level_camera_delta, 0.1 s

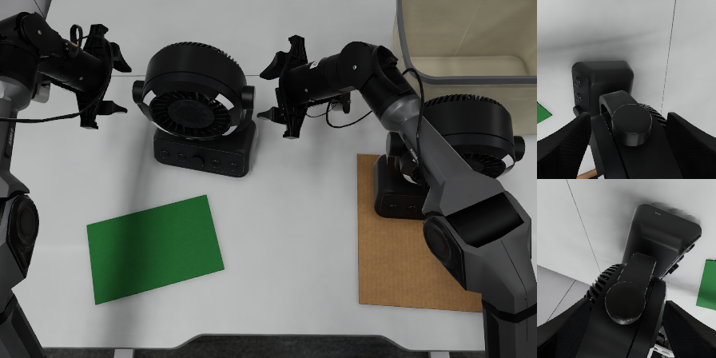R -12 656 496, -62 71 32, -7 36 -93, 65. L -268 650 509, 28 90 35, 8 -38 92, 66. Camera 854, -1 89 45, 100 2 0

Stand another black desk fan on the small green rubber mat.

R489509506501500500499 L510513508501499500497
